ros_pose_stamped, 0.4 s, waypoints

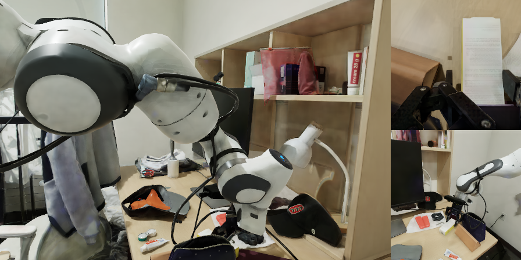R 662 7 36, -10 48 -87, 99 17 -2, 64. Camera 234 -495 472, 54 83 -14, 84 -55 2
pose: {position: {x: 0.6621, y: 0.0066, z: 0.0365}, orientation: {x: -0.626, y: -0.737, z: -0.155, w: 0.202}}
gripper: {position: 0.0640}

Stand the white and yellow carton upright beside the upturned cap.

pose: {position: {x: 0.6713, y: 0.0140, z: 0.0275}, orientation: {x: -0.624, y: -0.738, z: -0.164, w: 0.198}}
